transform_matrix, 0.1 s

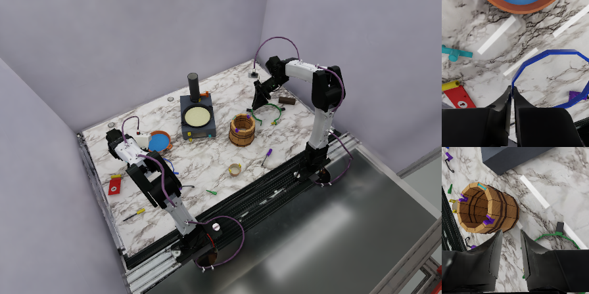R 370 -231 129, 22 81 -55, 77 -49 -42, 32. L 368 358 60, 25 -22 -94, -61 -79 3, 3. Camera -183 311 940, 45 -29 -85, -54 -84 0
right matrix: 0.605 0.766 0.218 0.370 0.327 -0.489 0.809 -0.231 0.726 -0.418 -0.546 0.129; gripper: 0.032
left matrix: 0.754 -0.607 0.252 0.368 -0.565 -0.794 -0.224 0.358 0.336 0.027 -0.941 0.060; gripper: 0.003

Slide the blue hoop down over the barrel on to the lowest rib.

right matrix: 0.490 0.829 0.271 0.387 0.449 -0.506 0.736 -0.228 0.747 -0.239 -0.620 0.151
left matrix: 0.729 -0.632 0.261 0.359 -0.554 -0.770 -0.316 0.314 0.401 0.086 -0.912 0.088; gripper: 0.000
